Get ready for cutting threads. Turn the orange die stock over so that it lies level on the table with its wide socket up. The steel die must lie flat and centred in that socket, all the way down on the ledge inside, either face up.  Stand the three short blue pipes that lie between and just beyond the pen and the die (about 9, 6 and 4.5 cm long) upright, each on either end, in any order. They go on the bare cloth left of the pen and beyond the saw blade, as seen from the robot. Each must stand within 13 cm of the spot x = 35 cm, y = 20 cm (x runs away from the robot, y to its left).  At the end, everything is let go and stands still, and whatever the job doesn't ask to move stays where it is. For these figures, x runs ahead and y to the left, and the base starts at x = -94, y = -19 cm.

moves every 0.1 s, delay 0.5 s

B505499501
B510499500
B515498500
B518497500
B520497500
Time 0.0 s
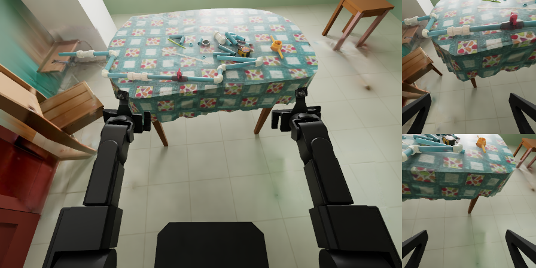C560 R576633351511554583599484498099e580608234 L435632352489553584599517502099e432608234

B520497500
B520497500
B520497500
B520497500
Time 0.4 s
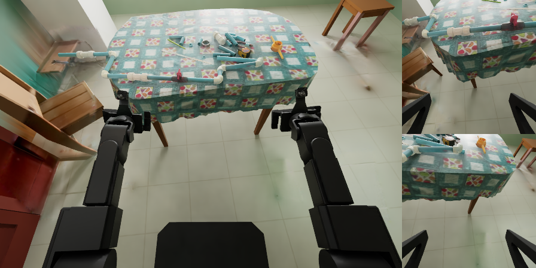C560 R574634347511554583599484498099e578609230 L433633348489553584599517502099e430609230

B520496500
B520496500
B520496500
B521497500
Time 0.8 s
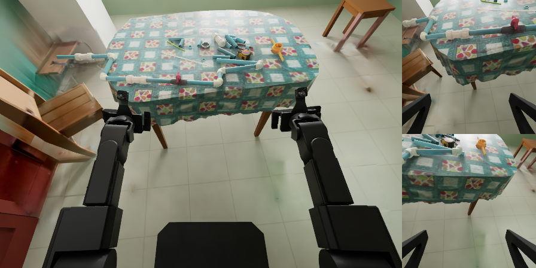C559 R576629352510554583599484499099e582604235 L435629351488553584599517504099e433604233

B521497500
B521497500
B520497500
B520497500
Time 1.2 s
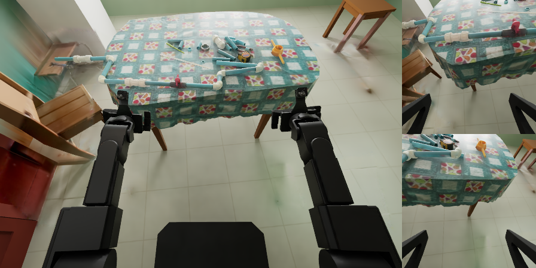C559 R579630354510554583599484499099e584605237 L438629354488553584599517503099e436605236

B520497500
B520497500
B520497500
B520496500
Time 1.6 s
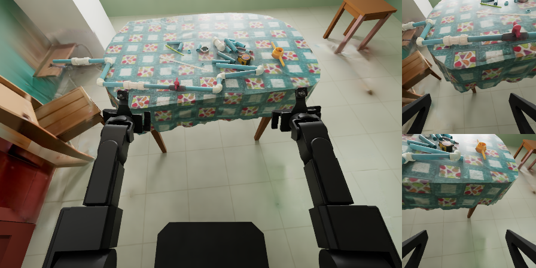C560 R572634354510554583599484498099e577609237 L430633354488553584599517503099e428609236

B520496500
B520496500
B520497500
B520497500
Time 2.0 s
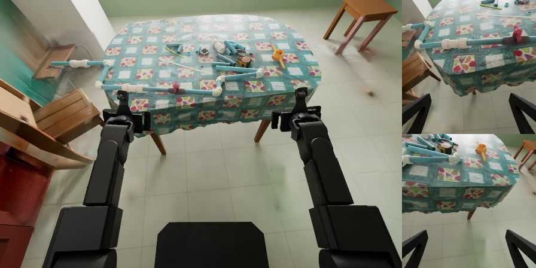C561 R575633350510554583599484498099e579608233 L433633350489553584599517503099e431608232

B520497500
B520497500
B520497500
B520497500
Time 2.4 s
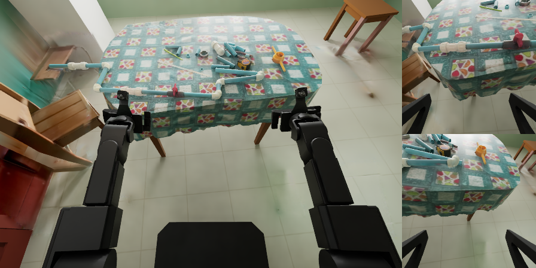C560 R575633353510554583599484499099e580608236 L433632352488553584599517504099e432608234

B520497500
B520496500
B520496500
B520496500
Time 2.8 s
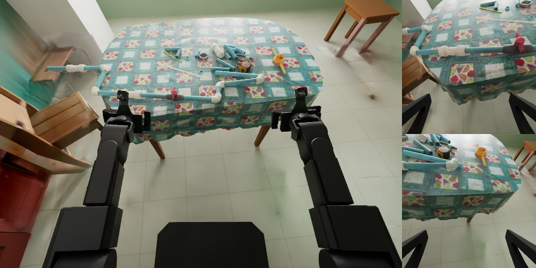C560 R575629352510554583599484498099e580604234 L434628352489553584599517503099e431604234

B521497500
B521497500
B521497500
B520497500
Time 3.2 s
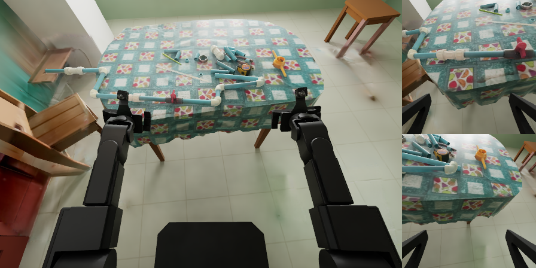C559 R577632357510554583599484499099e582607239 L435631356488553584599517503099e433607238

B520497500
B520497500
B520497500
B520497500
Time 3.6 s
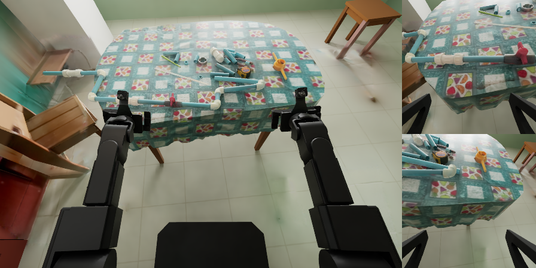C559 R574629352511554583599484498099e578604234 L432628352489553584599517502099e429604234

B520496500
B520496500
B520496500
B520497500
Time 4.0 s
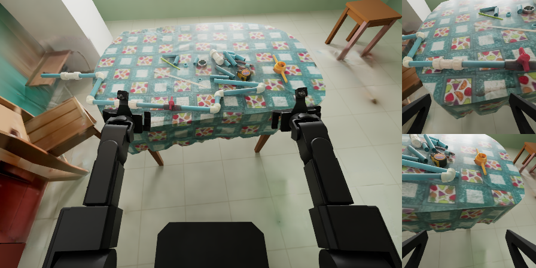C559 R574629353509554583599484499099e580604236 L433628351488553584599517504099e432604233

B520497500
B520497500
B520497500
B520497500
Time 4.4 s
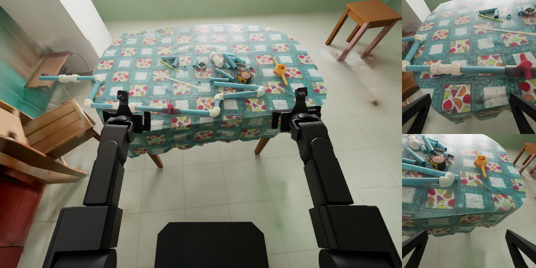C560 R575633351510554583599484498099e580608233 L434632351489553584599517503099e431608233

B520497500
B520497500
B520496500
B520496500
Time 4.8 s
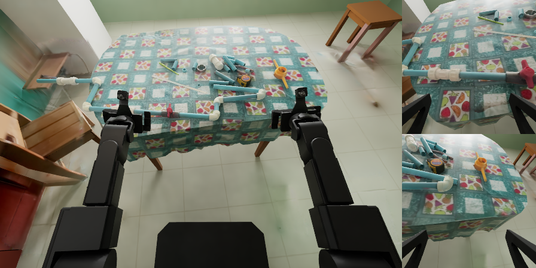C559 R576631352511554583599484498099e579606234 L434630353489553584599517502099e431606235

B520496500
B520497500
B520497500
B521497500
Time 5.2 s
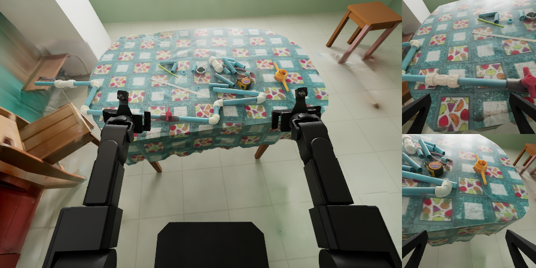C560 R577629353510554583599484498099e581604235 L435628353489553584599517503099e433604235

B521497500
B521497500
B520497500
B520497500
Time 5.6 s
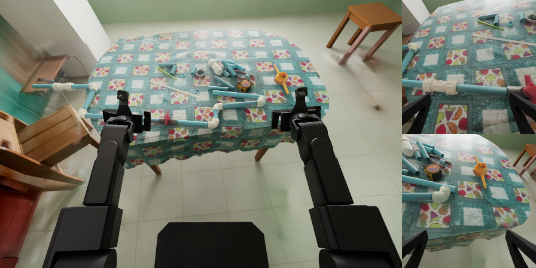C560 R576632350510554583599484498099e580607233 L435632350489553584599517503099e432607232

B520497500
B520496500
B520496500
B520496500
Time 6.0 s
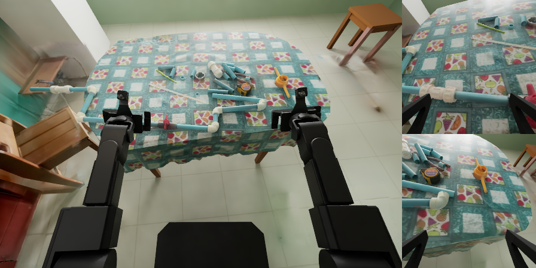C559 R574631353510554583599484499099e580606235 L433630352488553584599517503099e431606234

B520497500
B520497500
B520497500
B520497500
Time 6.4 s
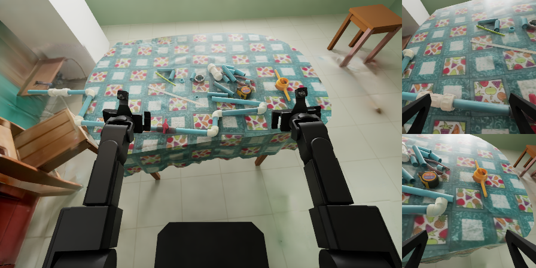C558 R572628352511554583599484497099e575603235 L431627354490553584599517502099e427603236

B520497500
B520497500
B520497500
B520496500
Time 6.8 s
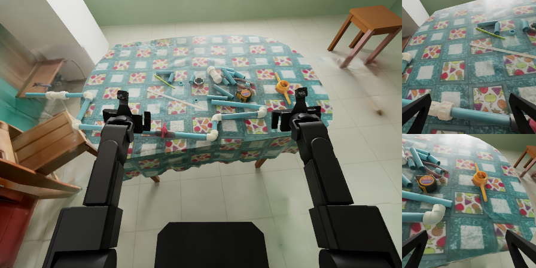C560 R577632350511554583599484497099e581607233 L436631352489553584599517502099e432607234

B520496500
B521496500
B521497500
B521497500
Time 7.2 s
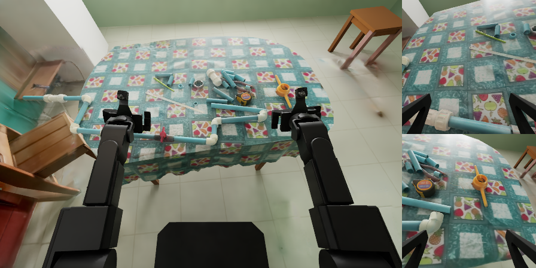C560 R575631350510554583599484498099e579606233 L433630351489553584599517503099e431606233

B520497500
B520497500
B520497500
B520497500
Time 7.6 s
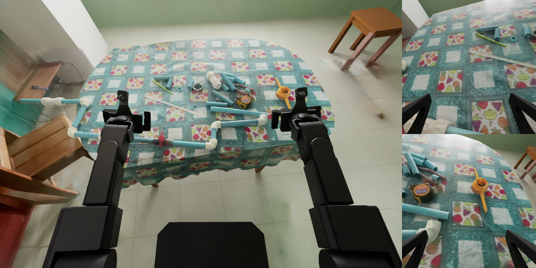C560 R575632350510554583599484498099e580607232 L434631350489553584599517503099e431607232

B520497500
B520497500
B520496500
B520496500
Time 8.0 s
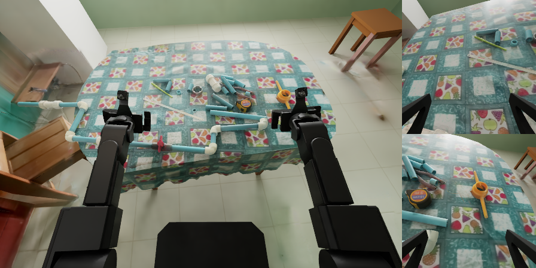C560 R577632349511554583599484497099e581607231 L436631350489553584599517502099e433607232

B520496500
B520497500
B520497500
B520497500
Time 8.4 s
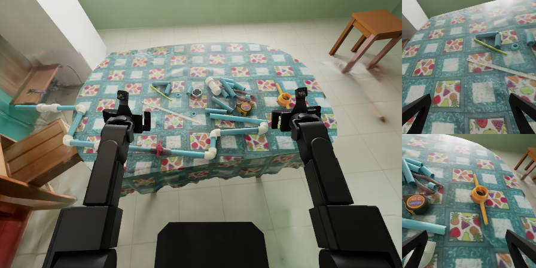C560 R574633348510554583599484498099e579608230 L433632348489553584599517503099e430608230

B520497500
B520497500
B520497500
B520497500
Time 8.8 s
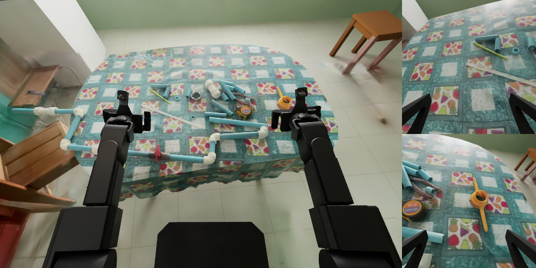C560 R575632349511554583599484498099e579607231 L434631350489553584599517503099e431607232

B520496500
B520496500
B520496500
B521497500
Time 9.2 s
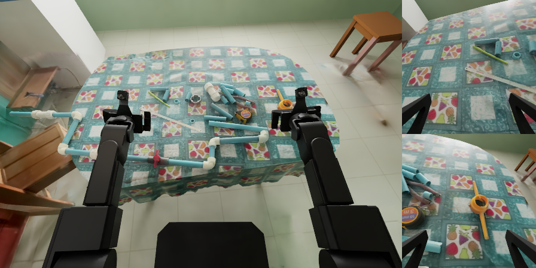C560 R578627352510554583599484498099e582602234 L436626352489553584599517503099e434602234

B521497500
B521497500
B520497500
B520497500
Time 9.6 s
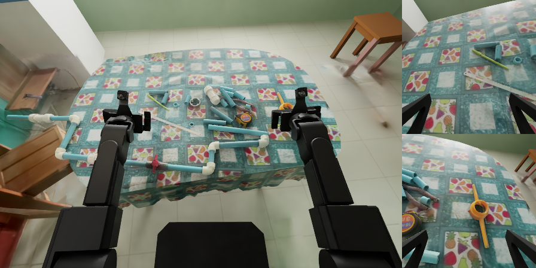C559 R576631351511554583599484497099e578606233 L434630353490553584599517501099e430606235

B520497500
B520497500
B520497500
B520496500
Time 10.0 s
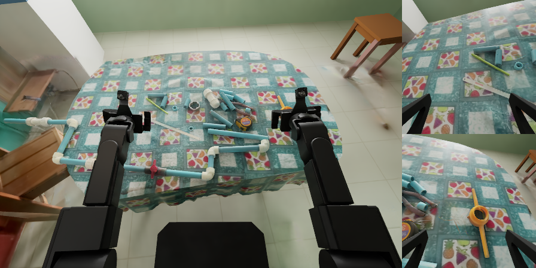C560 R575633349511554583599484497099e579608232 L434632350489553584599517502099e430608232

B520496500
B520496500
B520497500
B520497500
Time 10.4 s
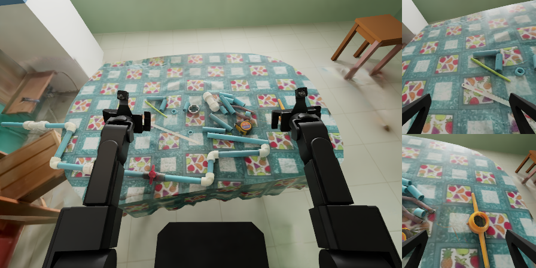C559 R578631349511554583599484497099e582606231 L437630351489553584599517502099e433606233

B520497500
B520497500
B520497500
B520497500
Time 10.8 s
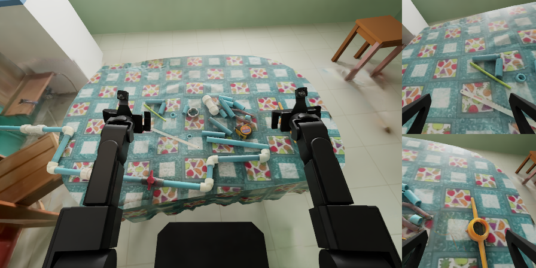C559 R578633350510554583599484499099e583608232 L437632349488553584599517504099e435608231

B520497500
B520496501
B520496500
B520496500
